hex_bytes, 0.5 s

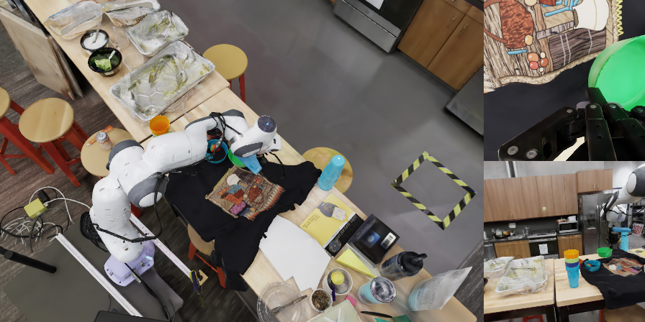R 57 1303 689, -11 99 10, -73 -15 67, 2. Camera 1449, 1 89 47, 100 -1 0

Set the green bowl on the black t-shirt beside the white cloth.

8DB48F77A7F7803801FF2
